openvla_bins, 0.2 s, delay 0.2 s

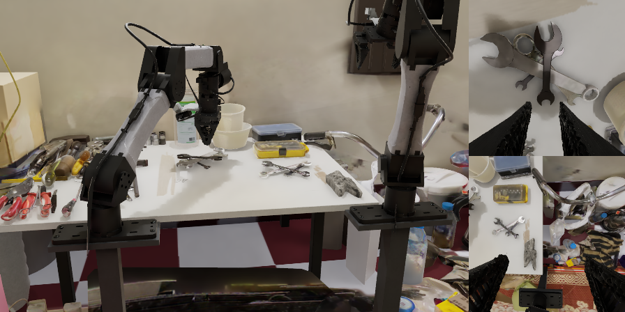R 365 -236 1163, -8 72 69, 99 -1 12, 94. L -79 -51 1346, -4 91 41, 10 -40 91, 37. Camera 456, 0 -95 -32

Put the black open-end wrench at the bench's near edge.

128 128 128 128 128 128 255 128 138 131 124 128 129 100
